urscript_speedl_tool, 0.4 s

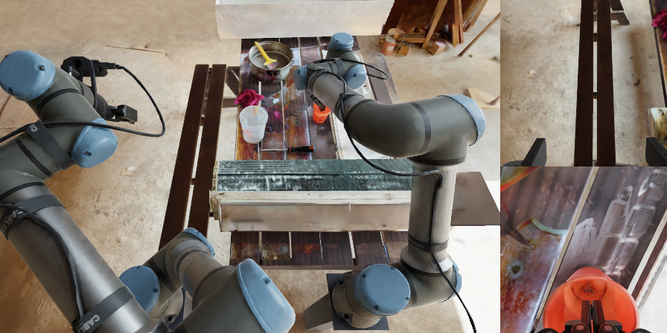R 300 919 854, 0 100 0, 93 0 36, 5. L -345 581 496, 0 88 48, 100 0 0, 87. Camera 997, 0 85 52, 100 0 0

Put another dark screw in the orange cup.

speedl(in_tool([-0.001, -0.002, 0.027, 0.00, 0.01, 0.00]), a=5) # right
rq_move(197) # right
speedl(in_tool([0.000, 0.000, 0.000, 0.00, 0.00, 0.00]), a=5) # left
rq_move(0) # left
